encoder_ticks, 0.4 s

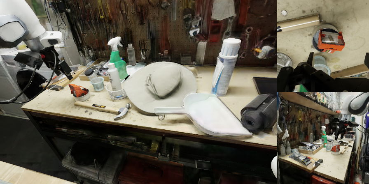R joints -5 -17 -7 -150 -2 148 6, 469 -88 149, 24 -2 -97, 28 96 4, 88. Camera -14 -625 449, 78 28 -56, 28 -96 -9
1993,1854,1974,343,2030,3736,2113,88

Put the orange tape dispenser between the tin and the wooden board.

1937,1908,2039,342,1942,3787,2303,88
